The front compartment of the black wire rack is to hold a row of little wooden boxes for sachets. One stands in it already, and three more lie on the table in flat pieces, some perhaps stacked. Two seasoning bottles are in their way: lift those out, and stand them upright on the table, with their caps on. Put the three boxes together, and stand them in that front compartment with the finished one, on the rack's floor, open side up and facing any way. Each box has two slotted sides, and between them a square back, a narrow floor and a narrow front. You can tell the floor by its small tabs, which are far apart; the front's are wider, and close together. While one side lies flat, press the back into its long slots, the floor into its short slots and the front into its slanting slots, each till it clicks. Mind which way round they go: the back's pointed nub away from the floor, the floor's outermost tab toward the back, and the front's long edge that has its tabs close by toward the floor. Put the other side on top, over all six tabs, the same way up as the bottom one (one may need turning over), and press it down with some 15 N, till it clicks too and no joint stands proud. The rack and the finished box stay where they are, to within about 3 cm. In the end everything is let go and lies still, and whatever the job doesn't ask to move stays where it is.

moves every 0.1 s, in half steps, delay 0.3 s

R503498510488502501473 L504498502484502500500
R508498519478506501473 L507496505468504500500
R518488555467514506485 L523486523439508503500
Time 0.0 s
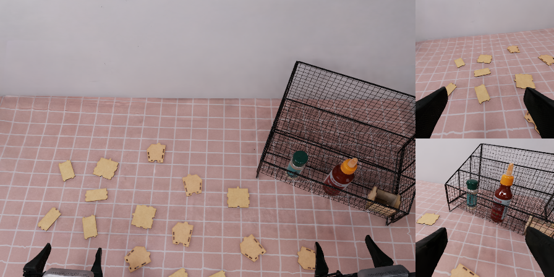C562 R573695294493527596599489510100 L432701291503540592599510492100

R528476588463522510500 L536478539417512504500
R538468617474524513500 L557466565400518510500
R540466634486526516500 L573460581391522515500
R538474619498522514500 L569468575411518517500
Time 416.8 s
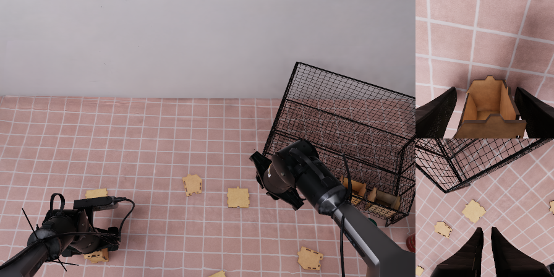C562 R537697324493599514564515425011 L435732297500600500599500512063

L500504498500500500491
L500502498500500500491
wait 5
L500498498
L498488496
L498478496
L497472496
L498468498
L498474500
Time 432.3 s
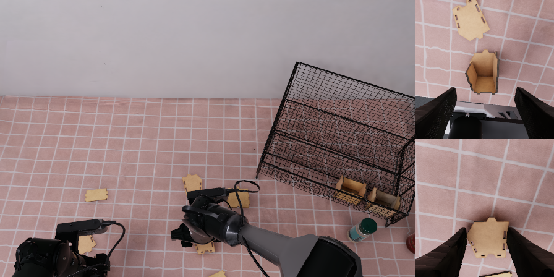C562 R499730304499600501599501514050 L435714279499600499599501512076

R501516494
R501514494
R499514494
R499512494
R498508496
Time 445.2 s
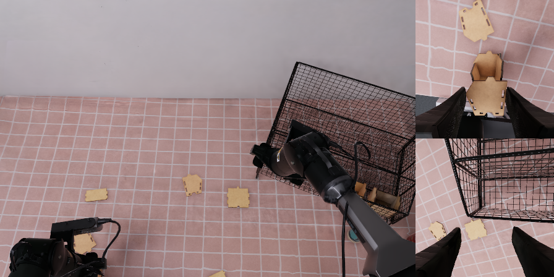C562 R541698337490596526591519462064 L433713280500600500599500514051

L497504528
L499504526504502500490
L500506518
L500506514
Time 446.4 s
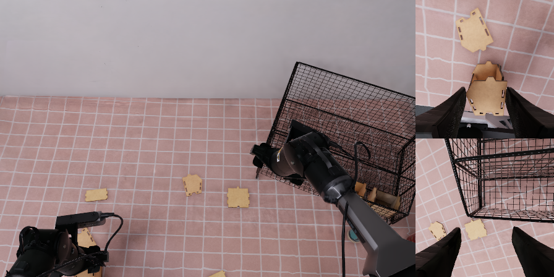C562 R541698337490596526591519462064 L433717284499600499599501513051

L498504502
L498504502
L498504502
L498504502
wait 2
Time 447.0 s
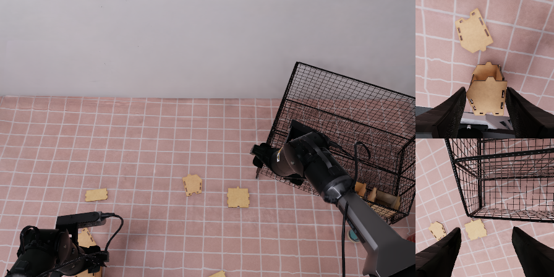C562 R541698337490596526591519462064 L433718284499600499599501512051

hold
hold
L500502500500498500514
hold
L500502500500500500496
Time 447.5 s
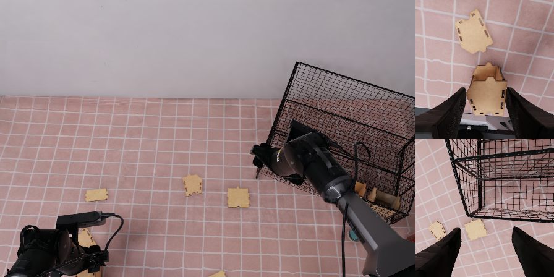C562 R541698337490596526591519462064 L433718284499600499599501512051

L500500500500502500488
L500498500500502500507
L500498500500502500512
L500490500500500500507
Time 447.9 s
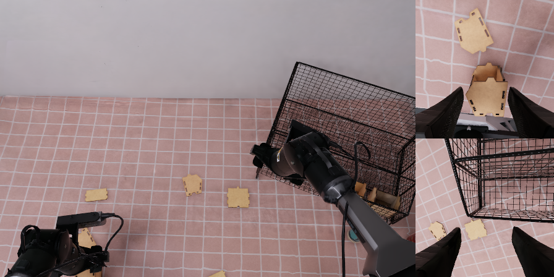C562 R541698337490596526591519462064 L433718284499600499599501512052

L498482498
L499480494496500500500
L501480492492500499500
L504484484484502498460
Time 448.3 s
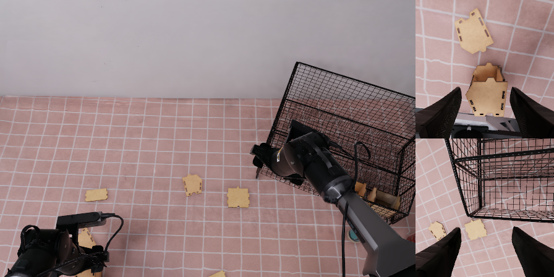C562 R541698337490596526591519462064 L432718284499600499599501512063

L505488478478502497460
L507490473472502495471
L510492469468502494490
L509492473474502495500
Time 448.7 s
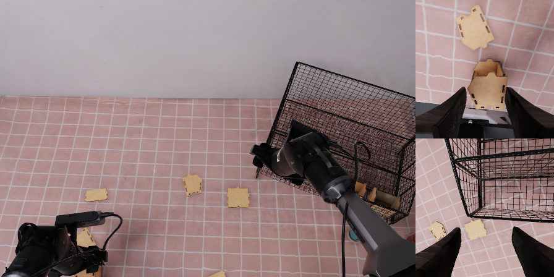C562 R541698337490596526591519462064 L433716282500600492599501512030

L509492477478502495500
L506492487488500497500
L503494492492500497500
L502494498
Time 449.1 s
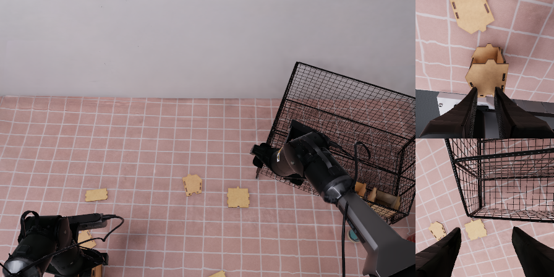C562 R541698337490596526591519462064 L433716278502598478599501511021

L502494498
L502494498
L502494498
L502496498
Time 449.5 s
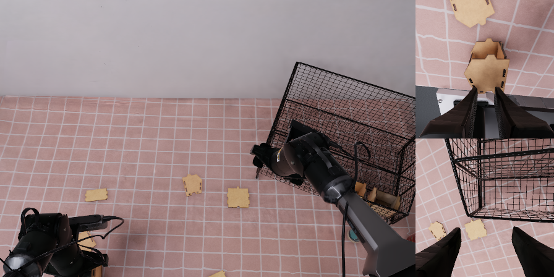C562 R541698337490596526591519462064 L434716277502597476599500511021

hold
hold
hold
hold
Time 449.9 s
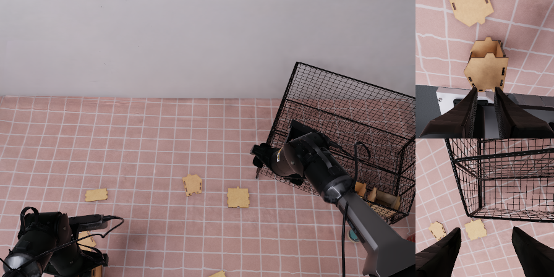C562 R541698337490596526591519462064 L434715277503597475599500511021

L502502502
L502506502
L502510502
L502514504502500500500
L501520510506500503500
L498524514510500503500
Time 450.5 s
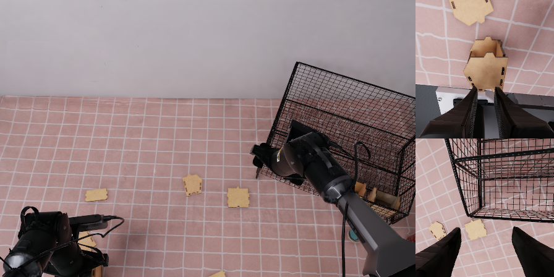C562 R541698337490596526591519462064 L434715277503597474599500511021

L495534526516500504500
L491546539522500505500
L490556553530500506500
L487562571540500505500
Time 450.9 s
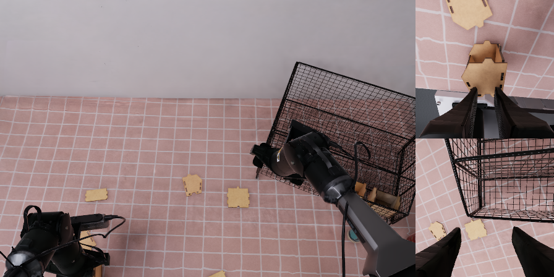C562 R541698337490596526591519462064 L434717278503597476599500511021

L485568589548498506500
L485574603552498506500
L485578611552498506500
L482582617554498507500
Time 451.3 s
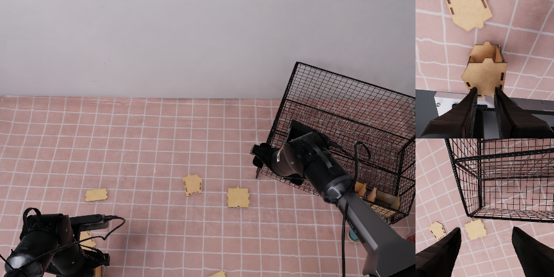C562 R541698337490596526591519462064 L434717278503598478599500511021

L483584621553498508500
L483586627553498508500
L482586629552500506500
L480586631552500506500
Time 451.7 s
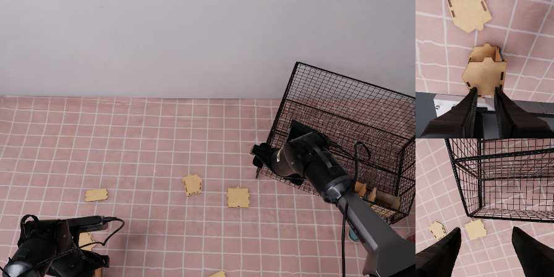C562 R541698337490596526591519462064 L434717278503599483599499511021

L478586630552500506500
L476586632552502504500
L476586632550502504500
L474586630550502504500
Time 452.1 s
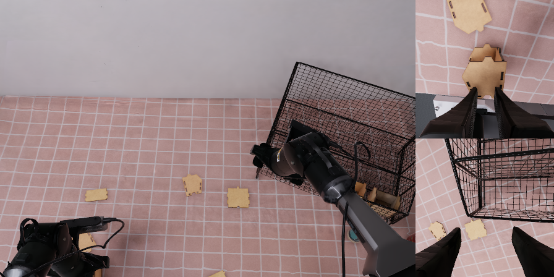C562 R541698337490596526591519462064 L434717278503599485599499511021

L476586628547500508500
L479588626547498510500
L483588625545498511500
L487588623545496511500
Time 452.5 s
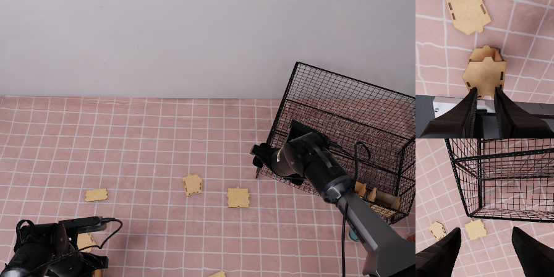C562 R541698337490596526591519462064 L434717278505599486599497511021

L487590621543496511500
L489590622543496511500
L491588622543498509500
L489590622543498509500
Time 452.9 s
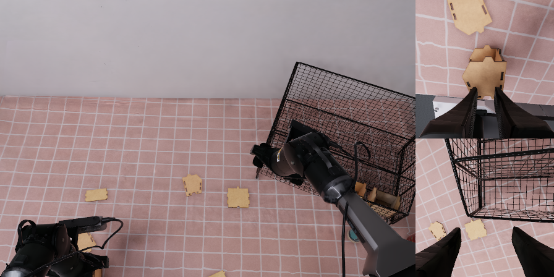C562 R541698337490596526591519462064 L434717278503599486599499512021

L487588623544500505500
L485588625544500503500
L481588625546502502500
L479586626546502500500
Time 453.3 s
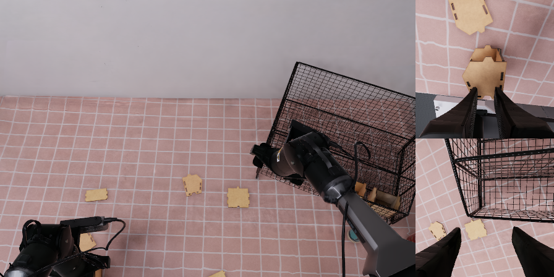C562 R541698337490596526591519462064 L434717278500599486599501512021

L476586628548502502500
L474586628548502504500
L479586626548500506500
L481586625545500510500
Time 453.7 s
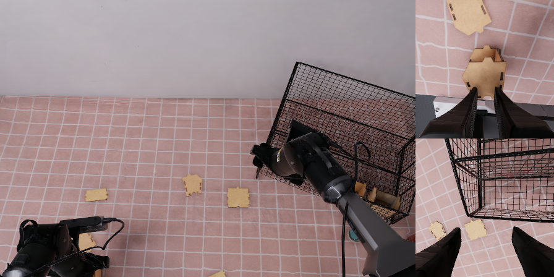C562 R541698337490596526591519462064 L434717279503599486599498511021

L485576605535498508500
L492564586525498507500
L493542556511500505500
L497522524500502504500
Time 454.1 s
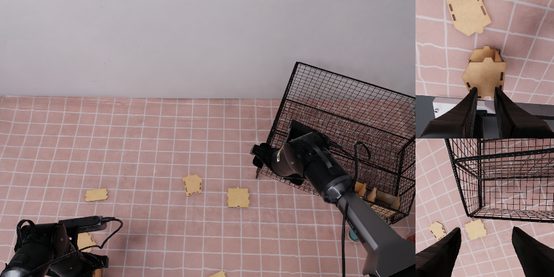C562 R541698337490596526591519462064 L434717279504599486599498512021

L500504504494502501500
L502486486490502501500
L496482498506502503500
L493484507521500507500
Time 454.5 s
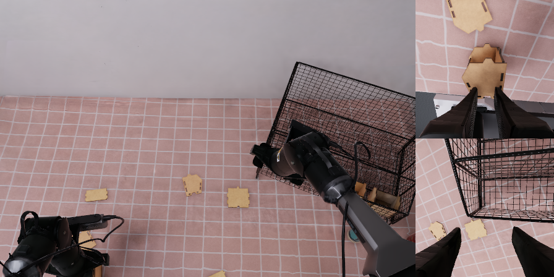C562 R541698337490596526591519462064 L434717279503598480599499512021

L491488521535500506540
L489496527543500507540
L489500523532502506533
L492502515519502506514
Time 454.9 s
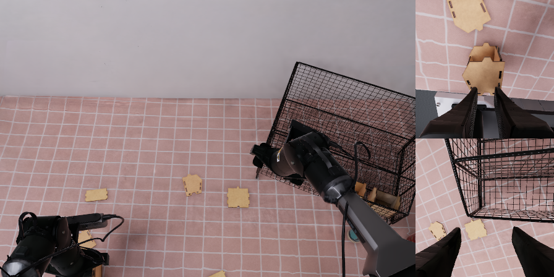C562 R541698337490596526591519462064 L434714279503599485599499512035

L493502507509500505505
L494502503505500505500
L494502503506500503500
L496502503
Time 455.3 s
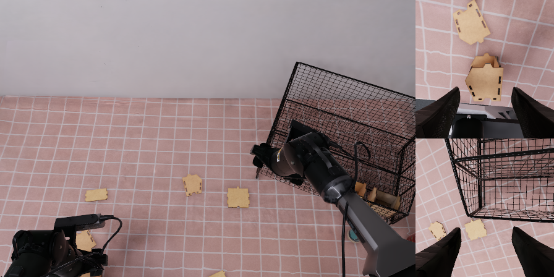C562 R541698337490596526591519462064 L434715281501600497599499511068

L496502502
hold
hold
hold
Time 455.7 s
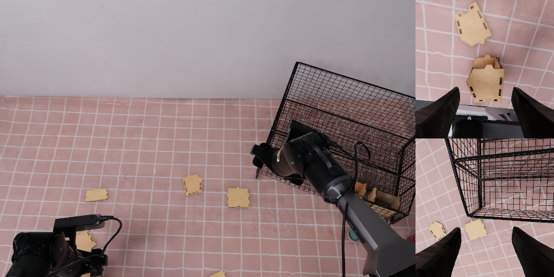C562 R541698337490596526591519462064 L433715282501600499599500511068

hold
hold
L500500496494500499460
L499500490488500499460
L498500480476500497460
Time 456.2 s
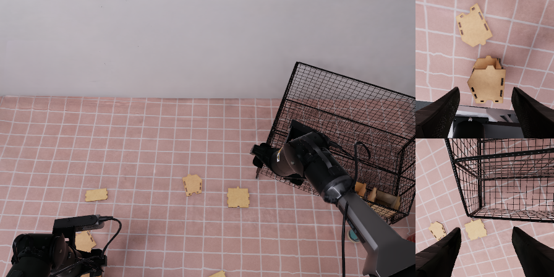C562 R541698337490596526591519462064 L433715282500600499599500511068

L499500474468500496474
L498500468464500496487
L500500468465500494500
L503502476474500495500
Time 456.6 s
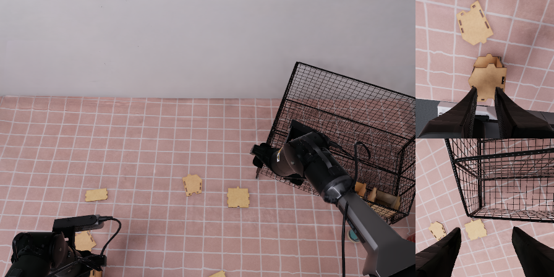C562 R541698337490596526591519462064 L432715280500600493599501511011

L506504487483500494500
L507506495491500495500
L506508497493500495500
L506510503497500496500
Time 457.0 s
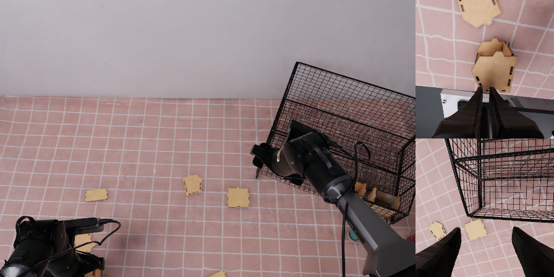C562 R541698337490596526591519462064 L432716276501598479599502511008

L503514506500498498500
L501528522508498499500
L497542538518498500500
L495554556526498501500
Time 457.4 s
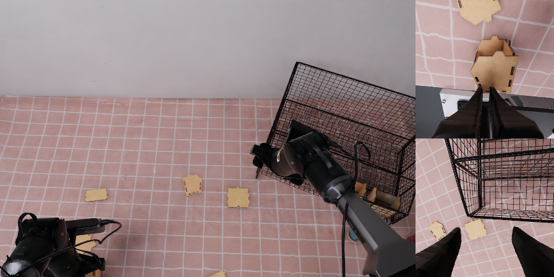C562 R541698337490596526591519462064 L432717276501597477599501510008

L493564574538498503500
L491570592546498504500
L489578607552498504500
L489582609548498504500
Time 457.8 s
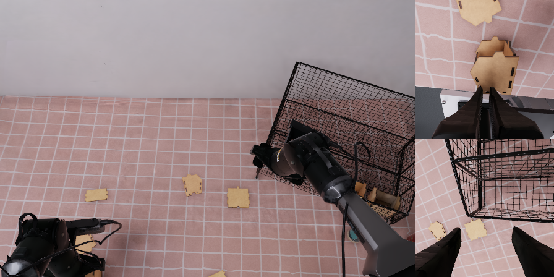C562 R541698337490596526591519462064 L431717276501598478600502510008

L488586613546498504500
L488586613544498503500
L488586613542498503500
L488586613540498503500
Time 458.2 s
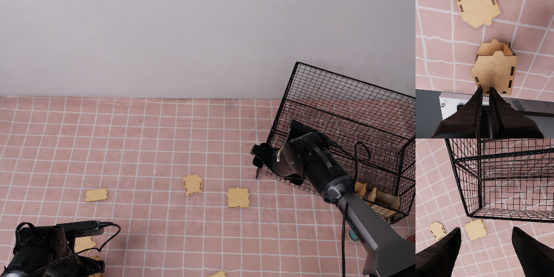C562 R541698337490596526591519462064 L431717276501599484599501510008

L488586613540498503500
L488586611540498503500
L488586611540498503500
L488586611540498503500
L488586611540498503500
L488586611540498503500
L488586611540498503500
L488586611540498503500
L488586611540498503500
L488586611540498503500
L488586611540498503500
L488586611538498503500
L488586611538498503500
L488586611538498503500
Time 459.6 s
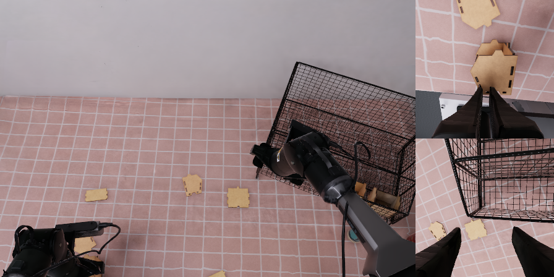C562 R541698337490596526591519462065 L431717276501599485600501510008

L488586611538498505500
L488586611538496505500
L488586611538496503500
L488586611538496503500
L488586611538498503500
L488586611538498503500
L488586611538498503500
L488586611538498503500
L488586611538496503500
L488586611538496505500
L488586611538496505500
L488586611538496503500
L488586611538496503500
L488586611538498503500
L488586611538498503500
L488586611538498503500
L488586611538496503500
L488586611538496503500
L488586611538498503500
L488586611538498505500
L488586611538498505500
L488586611538496503500
L488586611538496503500
L488586611538498503500
L500500500500500500500
hold
L499502506
L499504506
L502496502496498500500
L502488496490498497500
L505478491486496496500
L508468487484496496500
L508478497498496498500
L508488513512498499500
L509496529524498501540
L508502537532500502540
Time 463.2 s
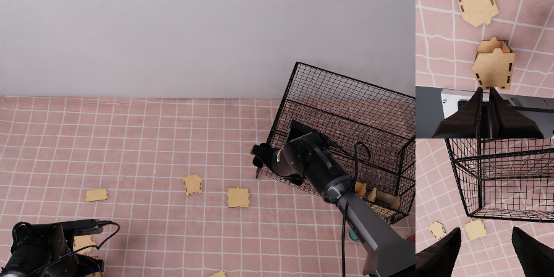C562 R541698337490596526591519462065 L432714276501598482599501510008

L505502527522498501540
L502502514512500501527
L502500504504500500515
hold
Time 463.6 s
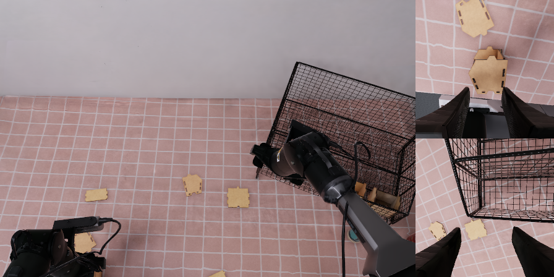C562 R541698337490596526591519462065 L433714280500600496599500511053

hold
hold
hold
L500502502500492500460
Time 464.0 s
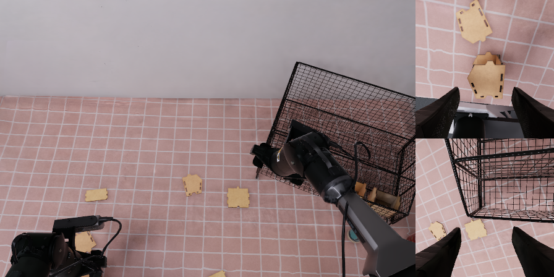C562 R541698337490596526591519462065 L433714280500600497599500511068

L500504502500486500460
L502508502500476500472
L502510502502470500491
L502512502502472500500
L502512502500476500500
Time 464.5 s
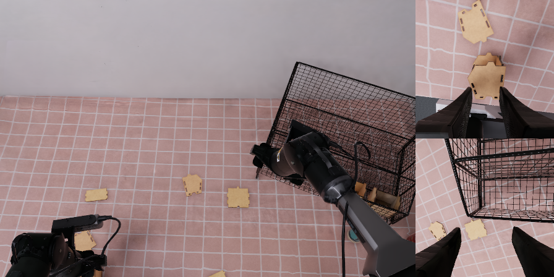C562 R541698337490596526591519462065 L433714281500600498599500516031

L502510502500486500500
L502510502498492500500
L500512500
L500514500
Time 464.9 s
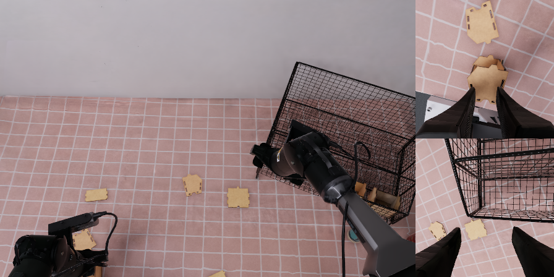C562 R541698337490596526591519462065 L434715281500600500595500531026

L500514496
L498514496
L499510494494500501500
L499508494494500501500
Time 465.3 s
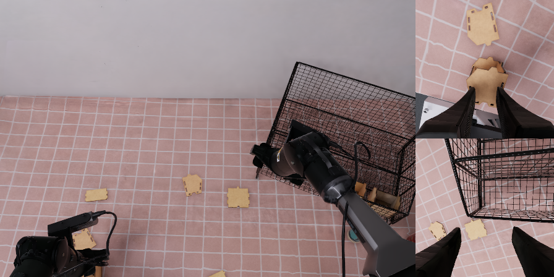C562 R541698337490596526591519462065 L434716281500600501595499532026

L501506494
L500506496
L498506496
L498506496
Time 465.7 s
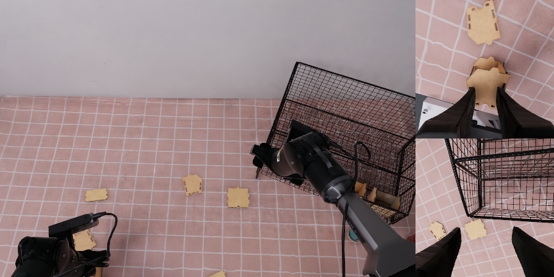C562 R541698337490596526591519462065 L434717281500600501595500532026

L498506496
L500506496
L500504496
L498504496
